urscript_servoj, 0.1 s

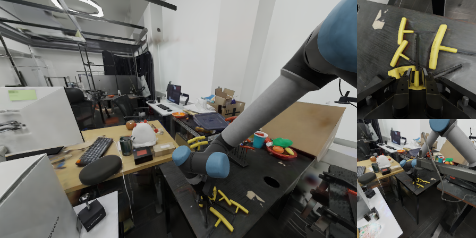R joints -167 -37 97 -127 -108 184, 510 177 37, -29 -39 -88, -27 91 -31, 22. Camera 332 527 568, 71 -61 -36, -65 -76 1
servoj([-2.9129, -0.6543, 1.6951, -2.2105, -1.8880, 3.2131])
rq_move(189)

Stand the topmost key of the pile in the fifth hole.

rq_move(255)
